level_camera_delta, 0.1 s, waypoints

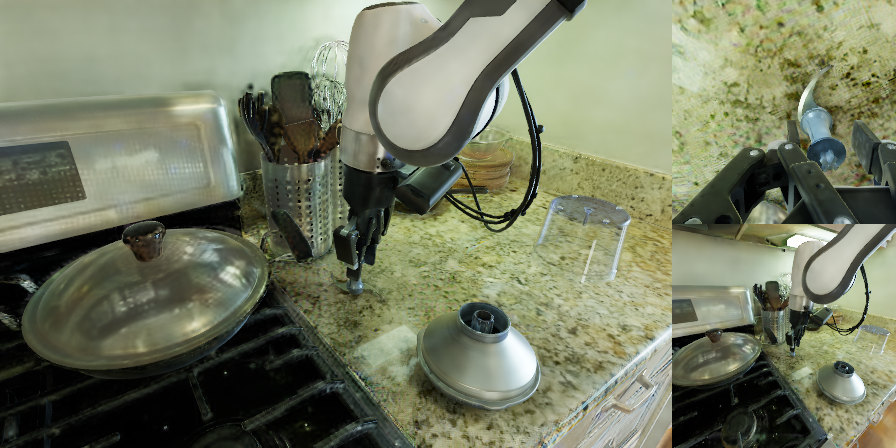R 34 329 490, -7 100 5, -53 0 -85, 44. Camera 381, -1 47 89, 100 1 0

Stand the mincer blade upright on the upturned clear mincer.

R492501505501500502501
